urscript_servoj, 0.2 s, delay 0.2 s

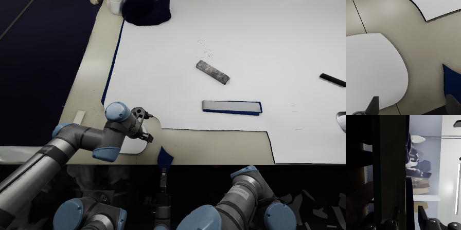R joints 27 -134 -114 -112 27 89, 185 54 5, 100 0 0, 0 0 100, 28. L joints -102 -80 -128 -62 86 7, 331 172 130, -2 -7 -100, -34 -94 7, 88. Camera 121 1 875, 42 1 -91, 1 -100 -1
servoj([0.4745, -2.3372, -1.9913, -1.9487, 0.4787, 1.5590]) # right
rq_move(174) # right
servoj([-1.7811, -1.3919, -2.2352, -1.0859, 1.4983, 0.1270]) # left
rq_move(0) # left

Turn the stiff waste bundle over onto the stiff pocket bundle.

servoj([0.4635, -2.3363, -1.9935, -1.9471, 0.4678, 1.5588]) # right
rq_move(254) # right
servoj([-1.2905, -1.3044, -2.1650, -1.2415, 1.4202, 0.7348]) # left
